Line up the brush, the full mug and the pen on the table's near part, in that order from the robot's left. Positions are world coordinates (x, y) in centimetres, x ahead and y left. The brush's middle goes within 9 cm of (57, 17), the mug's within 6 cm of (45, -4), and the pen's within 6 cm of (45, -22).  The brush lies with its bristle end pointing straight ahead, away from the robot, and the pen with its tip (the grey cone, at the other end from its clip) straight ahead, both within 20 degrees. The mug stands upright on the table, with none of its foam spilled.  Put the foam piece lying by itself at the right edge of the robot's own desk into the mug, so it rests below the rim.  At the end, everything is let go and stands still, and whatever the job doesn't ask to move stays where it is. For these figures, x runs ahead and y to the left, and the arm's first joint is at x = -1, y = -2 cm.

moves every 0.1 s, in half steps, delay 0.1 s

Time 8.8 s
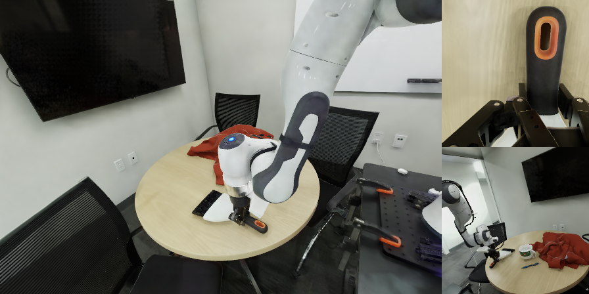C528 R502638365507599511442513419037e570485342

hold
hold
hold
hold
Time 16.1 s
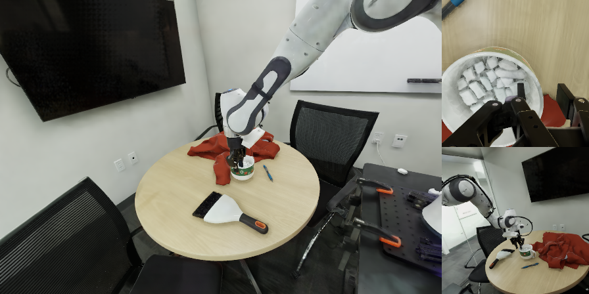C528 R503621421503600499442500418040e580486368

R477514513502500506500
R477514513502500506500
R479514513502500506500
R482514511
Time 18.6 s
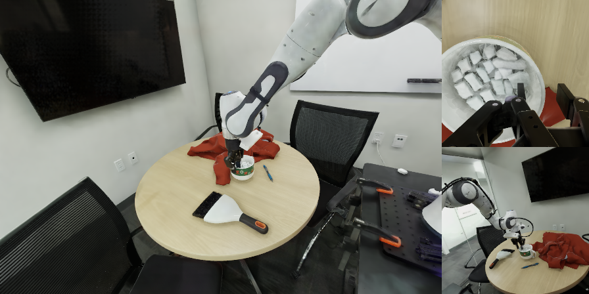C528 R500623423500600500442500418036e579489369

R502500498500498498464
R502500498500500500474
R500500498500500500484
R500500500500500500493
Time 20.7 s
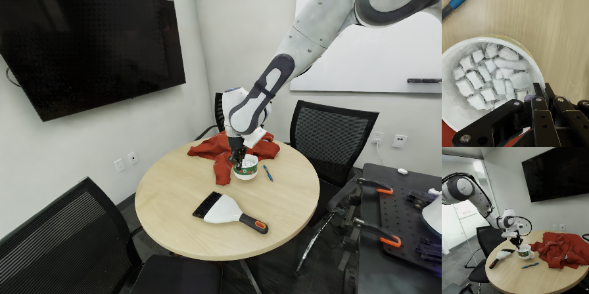C528 R505617417502600499443500418006e584481365

R588438408
R592454406504504504495
R592464406504504504495
R588470408504504504495
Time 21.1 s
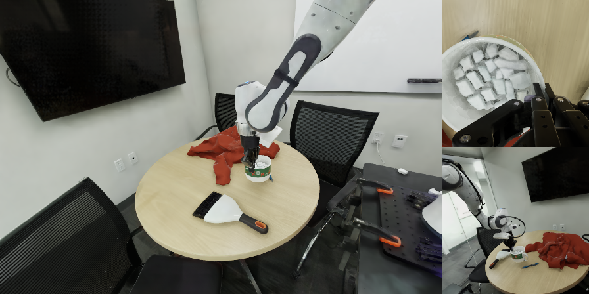C528 R520614402503600498444499417006e592470359

R584482412506504506495
R580492416506504506495
R559510437506504506495
R538524458506504506495
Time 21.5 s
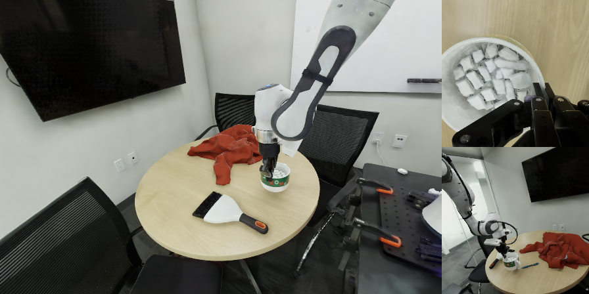C528 R534617388503600497444500417006e597464354

R509526486506504506495
R490526502506504508495
R475514515506504508495
R469504519506504506495
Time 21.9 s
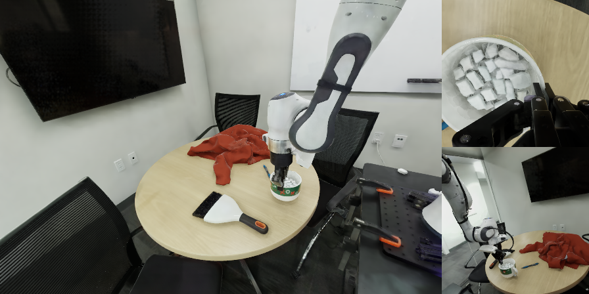C528 R539622383503600498444500417006e597463353

R469494521504504506495
R469492521504502504495
R469492521504502504495
R469492521504502504495
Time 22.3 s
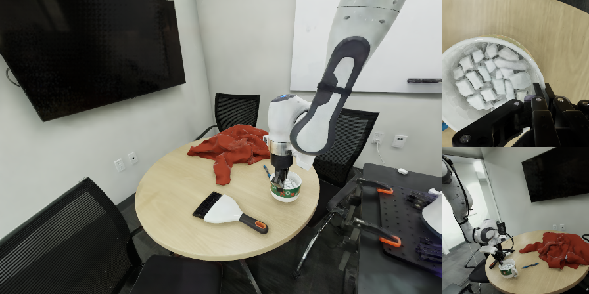C528 R539623383502600498444500417006e596464354

R471494519504504504495
R479496517
R488498511
R496500506
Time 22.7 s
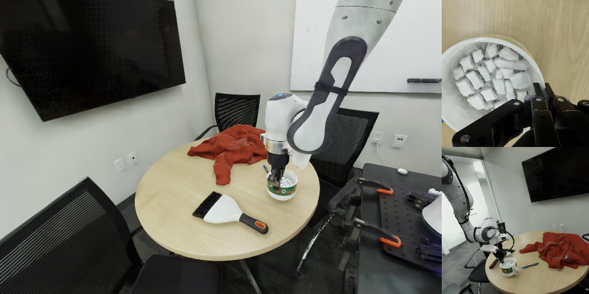C528 R535622386501600500442500418006e596465354

hold
hold
hold
hold
hold
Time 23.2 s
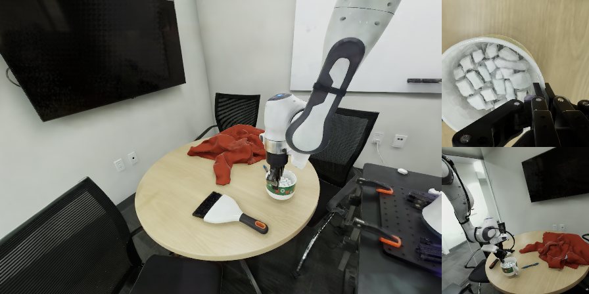C528 R535622386501600500442500418006e595465354

hold
hold
R502498498500500500535
R502498498500500500535
R502498498500500500532
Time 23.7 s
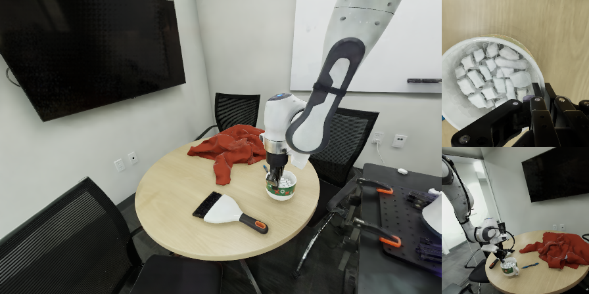C528 R535622386500600500442500418017e595465354

R504500496500500500523
R506504496500500500513
R506504496
R506504496
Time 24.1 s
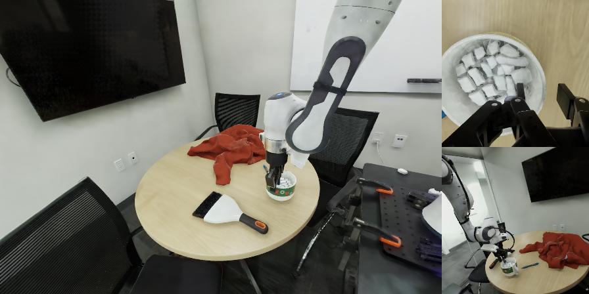C528 R535621386500600500442500418041e595465354

R506504498
R504502498
hold
hold
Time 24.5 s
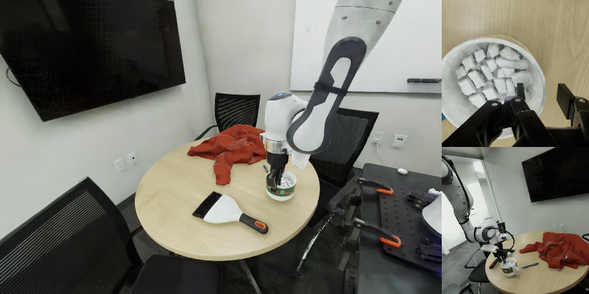C528 R535622386500600500442500418041e596464354

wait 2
R500478500
R500456500
R503430520498510500500
R510412536498520498500
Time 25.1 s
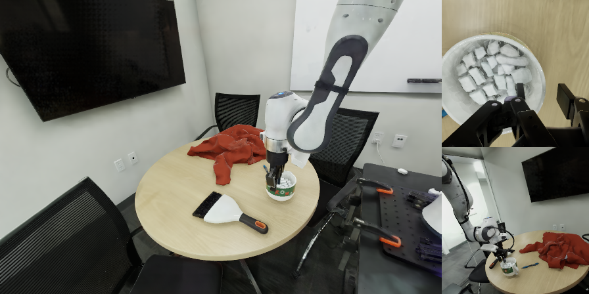C528 R534619387499600501442500419041e598463353

R518418579496544496500
R521432617496564496500
R521458645494580498500
R517482659494586498500
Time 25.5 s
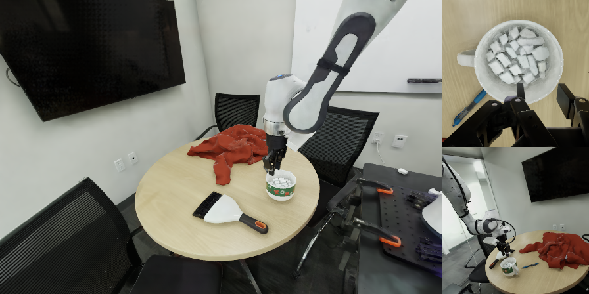C528 R537607401499600503422501437041e603460352

R511510658492588498500
R505536656492588498500
R498576634492576498500
R493606614490564498500
